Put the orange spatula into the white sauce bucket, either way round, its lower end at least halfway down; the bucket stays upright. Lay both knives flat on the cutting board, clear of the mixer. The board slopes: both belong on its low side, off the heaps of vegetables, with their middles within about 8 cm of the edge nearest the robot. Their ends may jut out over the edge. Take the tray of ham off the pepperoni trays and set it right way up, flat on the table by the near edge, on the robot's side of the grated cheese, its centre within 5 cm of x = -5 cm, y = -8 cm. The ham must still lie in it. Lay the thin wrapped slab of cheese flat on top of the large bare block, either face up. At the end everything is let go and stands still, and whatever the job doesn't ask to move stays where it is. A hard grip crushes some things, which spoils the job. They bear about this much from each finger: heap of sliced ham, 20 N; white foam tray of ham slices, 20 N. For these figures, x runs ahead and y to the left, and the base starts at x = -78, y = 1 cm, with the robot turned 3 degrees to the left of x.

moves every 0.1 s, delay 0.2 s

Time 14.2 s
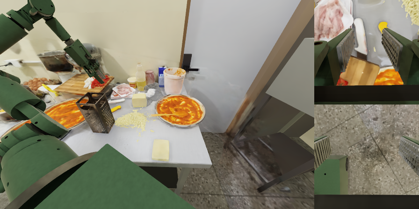C538 R635649242517595525585498447085e615635196 L418571402529593522513519403038e356526330 E533538

hold
L500501502499498500500e502497500
L500502507499494502500e506490499
L500505513500489505500e512482499
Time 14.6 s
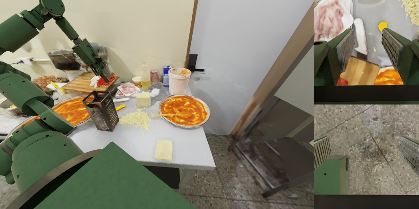C538 R635649236518595524583498444085e613635191 L425571406529593521511518402038e362523336 E535538

L501509518500484507500e519475500
L503512522501481509500e528470502
L506515525502480511500e536468504
L510519526503481511500e545469508
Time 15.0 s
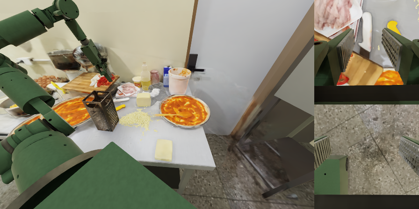C538 R635649236518595524583498444085e613635191 L426574414515595527531521407038e370515336 E535538

L516524526505482511500e552473510
L522528525506483511500e558478512
L526533522506486510500e562485513
L529537518506490508500e562492513
